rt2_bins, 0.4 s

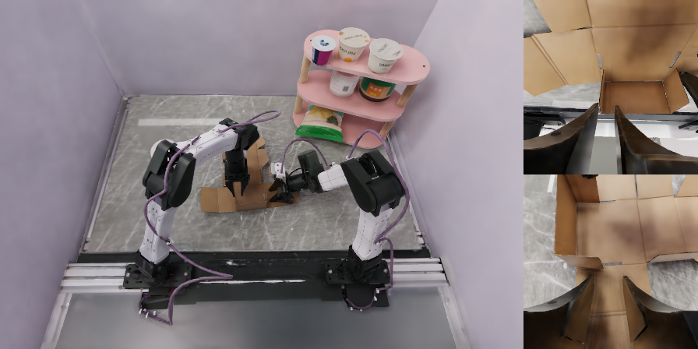R 277 -50 21, -3 90 -44, 100 4 2, 41. L 263 68 71, -16 -1 -99, 6 -100 0, 23. Camera -187 17 949, 51 -3 -86, -2 -100 3

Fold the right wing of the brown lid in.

0 128 128 128 128 128 128 137 153 135 141 130 85 128 165
